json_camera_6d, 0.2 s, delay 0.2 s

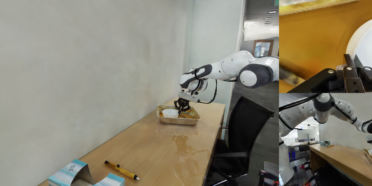R 296 154 1238, -27 91 30, -92 -34 21, 5. Camera 499, 1 -97 -23
{"arm": {"position": [0.296, 0.154, 1.238], "rotation": [-0.300, 0.220, -0.928, -0.915, -0.341, 0.214], "gripper": 0.005}}

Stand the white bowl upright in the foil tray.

{"arm": {"position": [0.296, 0.154, 1.238], "rotation": [-0.299, 0.219, -0.929, -0.915, -0.340, 0.215], "gripper": 0.037}}
